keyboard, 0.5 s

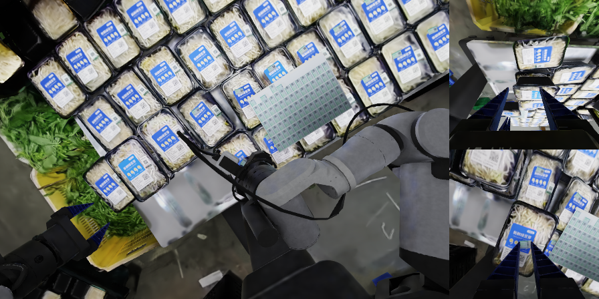R 56 650 -117, -24 96 13, 51 1 86, 24. L -353 612 -260, 23 96 17, -57 0 82, 70. Camera 828, 0 99 -12, 100 0 0

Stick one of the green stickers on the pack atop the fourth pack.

R> a5 f6 s8 x4 L> x1
